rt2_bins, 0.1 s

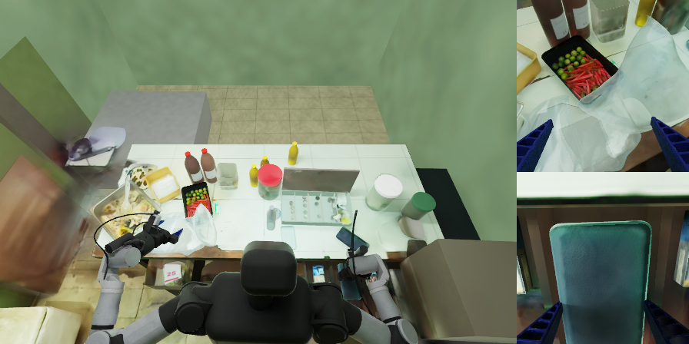R 186 -438 -33, 7 0 -100, 3 -100 0, 81. L 336 413 250, 74 -32 -59, -38 -92 3, 103. Camera -116 -18 1337, 57 3 -82, 3 -100 -2

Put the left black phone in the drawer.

0 129 128 123 128 128 128 90 128 128 128 128 128 128 0
